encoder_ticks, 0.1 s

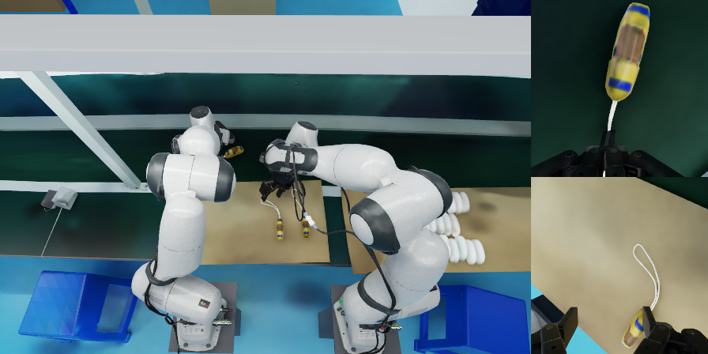R joints 13 13 17 -128 31 127 -23, 384 39 125, -35 34 -87, 41 -78 -47, 71. L joints -19 38 20 -110 -21 145 61, 620 298 7, 1 -1 -100, -73 -68 0, 2. Camera -98 28 1248, 45 3 -89, 2 -100 -2
2191,2200,2240,588,2398,3496,1789,71,1829,2478,2278,791,1804,3696,2748,2

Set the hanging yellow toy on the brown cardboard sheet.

2119,2316,2260,720,2499,3427,1504,72,1805,2395,2312,778,1856,3622,2733,0
